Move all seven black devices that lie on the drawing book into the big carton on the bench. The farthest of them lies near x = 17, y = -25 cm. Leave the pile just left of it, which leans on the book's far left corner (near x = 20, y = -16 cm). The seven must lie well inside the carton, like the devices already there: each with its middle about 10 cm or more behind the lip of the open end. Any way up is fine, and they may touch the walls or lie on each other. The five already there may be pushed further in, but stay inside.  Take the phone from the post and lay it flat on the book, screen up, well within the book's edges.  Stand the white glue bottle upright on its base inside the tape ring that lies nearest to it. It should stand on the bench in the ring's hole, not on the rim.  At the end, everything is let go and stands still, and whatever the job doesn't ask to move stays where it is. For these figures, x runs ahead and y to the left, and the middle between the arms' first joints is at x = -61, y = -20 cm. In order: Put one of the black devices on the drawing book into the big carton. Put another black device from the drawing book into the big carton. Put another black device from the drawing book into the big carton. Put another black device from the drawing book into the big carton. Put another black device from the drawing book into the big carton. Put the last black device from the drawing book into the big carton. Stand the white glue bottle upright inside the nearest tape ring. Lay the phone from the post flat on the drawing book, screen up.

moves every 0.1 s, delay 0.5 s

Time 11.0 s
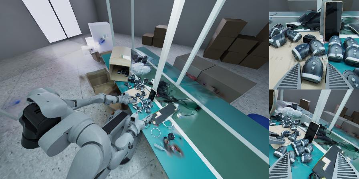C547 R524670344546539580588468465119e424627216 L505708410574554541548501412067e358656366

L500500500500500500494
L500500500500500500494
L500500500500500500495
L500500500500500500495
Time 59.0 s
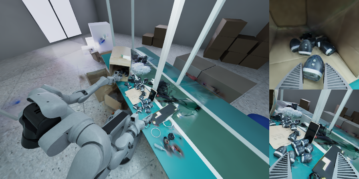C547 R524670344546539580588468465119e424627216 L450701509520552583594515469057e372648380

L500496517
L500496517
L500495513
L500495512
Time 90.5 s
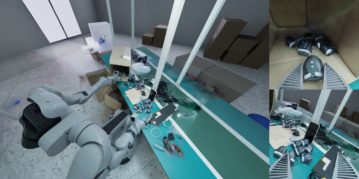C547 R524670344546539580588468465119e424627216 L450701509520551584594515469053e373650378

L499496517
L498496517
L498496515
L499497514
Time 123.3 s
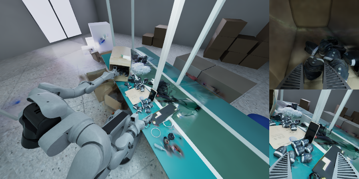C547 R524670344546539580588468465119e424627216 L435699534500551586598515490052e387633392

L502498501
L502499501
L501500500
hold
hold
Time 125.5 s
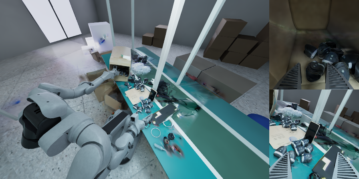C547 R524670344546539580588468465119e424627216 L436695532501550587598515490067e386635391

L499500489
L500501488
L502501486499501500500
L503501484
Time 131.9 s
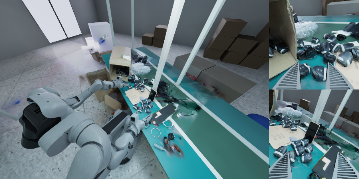C547 R524670344546539580588468465119e424627216 L478689461552553567574511434071e359655369

L509501493500504500500
L511500493499504500500e498494507
L512499493499504500500
L512498495500504499500
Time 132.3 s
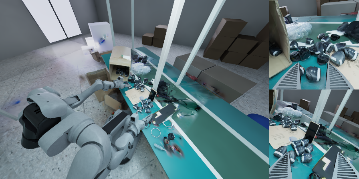C547 R524670344546539580588468465119e424627216 L483689457556553564570511429071e359654370

L512499493500505499500
L510500494500504500500
L509499496500503500500
L509499496500503500500
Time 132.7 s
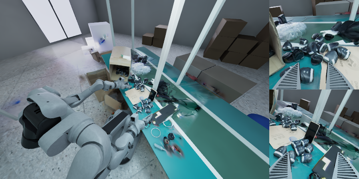C547 R524670344546539580588468465119e424627216 L487689454559554560566510425071e360652372

L508499496500503500500
L507499497
L504499499500502500500
L504499498
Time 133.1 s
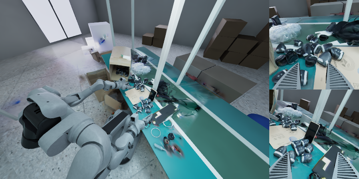C547 R524670344546539580588468465119e424627216 L492689451563554556561509422071e360651374

L505499498500502500500
L506500497
L505499499
L504499499500502500500
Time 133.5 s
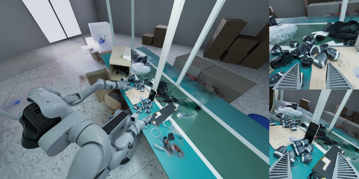C547 R524670344546539580588468465119e424627216 L495689449565554553558509419071e361650375

L504499499
L504499499
L504499498501501500500
L503499499
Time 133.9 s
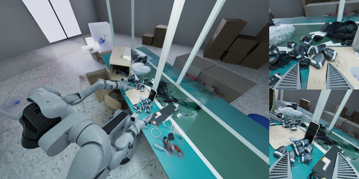C547 R524670344546539580588468465119e424627216 L497689447566554551557508418071e361650376

L504499499500502500500
L504499499
L504499499
L505500498500502500500
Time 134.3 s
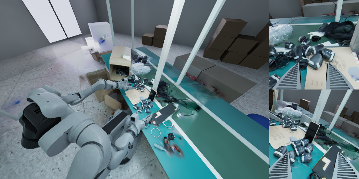C547 R524670344546539580588468465119e424627216 L499689446568554550555508417071e362649377

L504499499
L501499501
L500499501
hold
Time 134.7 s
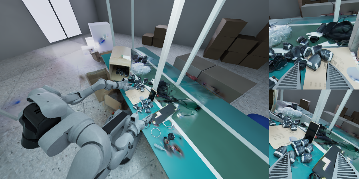C547 R524670344546539580588468465119e424627216 L500689445568554549553508416071e362649378

hold
L503504504
L506508506
L508509507
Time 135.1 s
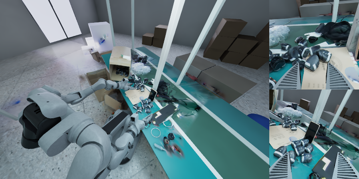C547 R524670344546539580588468465119e424627216 L501689445569554548552508415071e363648378

L509508507
L510509507
L510509508
L509508507
L509507507
L507505505
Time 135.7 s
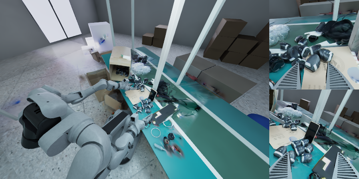C547 R524670344546539580588468465119e424627216 L503693447569554548552509415071e365648379

L507504505500500499496
L507505504
L506506504
L506505503
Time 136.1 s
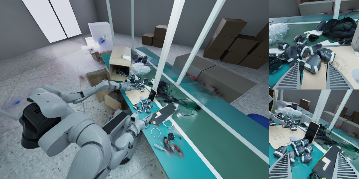C547 R524670344546539580588468465119e424627216 L506697450569554548552509415071e368647380

L505504503
L505503503
L505503503
L505503502
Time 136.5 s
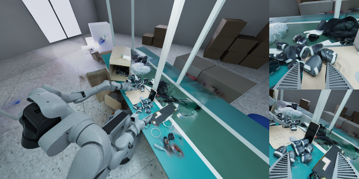C547 R524670344546539580588468465119e424627216 L509700452569554548552508415068e370647381

L503502501
L503501501
L503502501
L504503501
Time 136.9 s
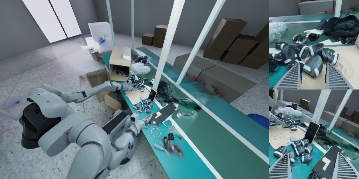C547 R524670344546539580588468465119e424627216 L510702453569554548552508415068e372647381

L504503501
L504503501
L504503502
L503503502
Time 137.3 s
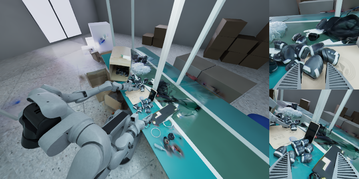C547 R524670344546539580588468465119e424627216 L511703454569554548552508415068e373647381

L503503501
L504503501
L503502500
L502500500500500500495
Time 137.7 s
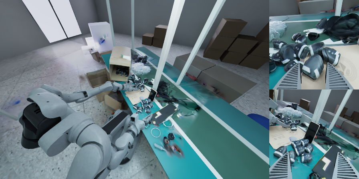C547 R524670344546539580588468465119e424627216 L512705454569554548552508415068e374647382

L502499500500500500495
L501499500500500500494
L500500500500500500494
L500501499500500500494
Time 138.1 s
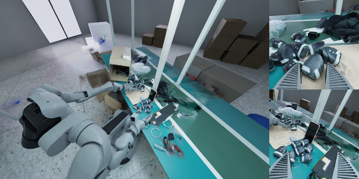C547 R524670344546539580588468465119e424627216 L513706455569554548552508415068e376647382

L500501499500500500494
L500500500500500500495
L500500500500500500495
L500500500500500500507
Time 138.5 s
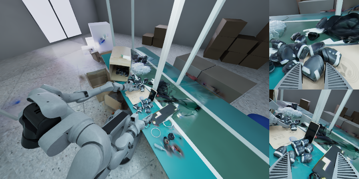C547 R524670344546539580588468465119e424627216 L513706455569554548552508415061e376647382

hold
hold
hold
L495489496
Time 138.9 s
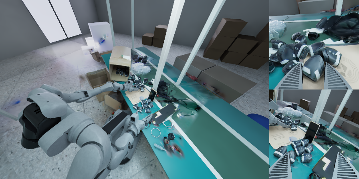C547 R524670344546539580588468465119e424627216 L513706455569554548552508415059e376647382

L490477492
L489470495
L492469498
L490478502500498500500
L488487505501496500500
